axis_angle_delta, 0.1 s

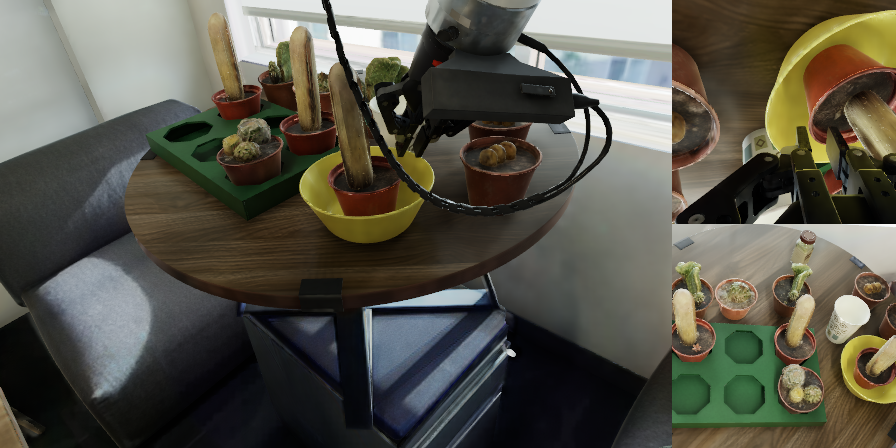R 636 -253 110, 7 47 -88, -80 55 23, 19. Camera 229 -578 379, 52 62 -59, 71 -70 -11

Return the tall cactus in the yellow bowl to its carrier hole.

position: 0.0 0.3 -0.5; rotation: 0.25 0.32 -0.91 0.1; gripper: 2.0
